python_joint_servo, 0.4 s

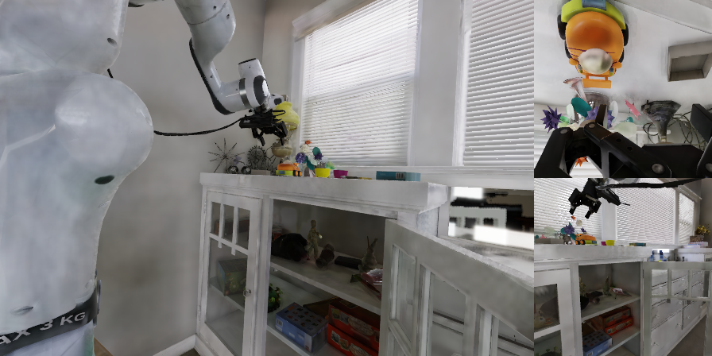R joints 15 5 -3 -106 -11 157 14, 736 153 522, 70 7 -71, -12 99 -1, 88. Camera -65 -345 373, 84 55 0, 54 -84 6
arm.servo_j([0.260, 0.090, -0.049, -1.858, -0.189, 2.737, 0.245])
arm.gripper.move(0.088)

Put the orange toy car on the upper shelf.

arm.servo_j([0.228, 0.077, -0.102, -1.934, -0.260, 2.769, 0.364])
